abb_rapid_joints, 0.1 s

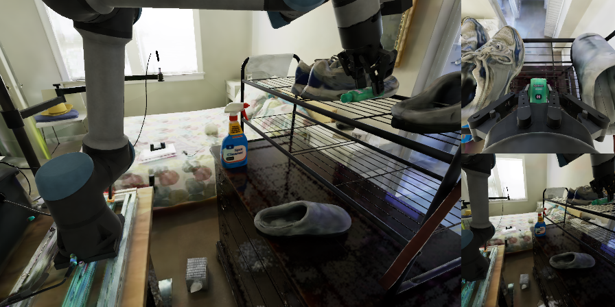R joints -203 -74 78 -119 -78 -23, 718 -104 370, 46 3 -89, 5 -100 0, 36. Camera 268 -540 473, 22 87 -45, 97 -26 -3
MoveAbsJ [-202.9,-74.1,78.0,-119.1,-78.4,-23.2], vmax, fine, tool0;
g_MoveTo 36.0;

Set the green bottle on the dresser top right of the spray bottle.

MoveAbsJ [-206.2,-86.1,91.2,-119.5,-77.7,-25.1], vmax, fine, tool0;
g_MoveTo 0.0;
